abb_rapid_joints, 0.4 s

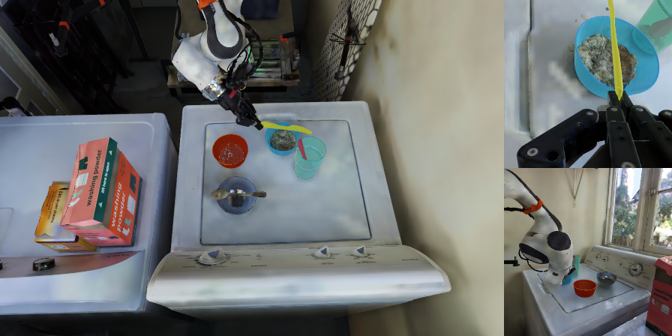R joints 73 -26 -74 -147 49 153 45, 513 100 78, 34 69 -63, 93 -16 33, 6. Camera 1128 66 958, -46 1 -89, 2 100 0
MoveAbsJ [73.4,-26.2,-74.3,-146.6,48.7,152.9,44.6], vmax, fine, tool0;
g_MoveTo 6.1;

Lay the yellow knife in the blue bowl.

MoveAbsJ [75.4,-26.2,-76.1,-145.5,49.7,155.3,42.2], vmax, fine, tool0;
g_MoveTo 0.0;
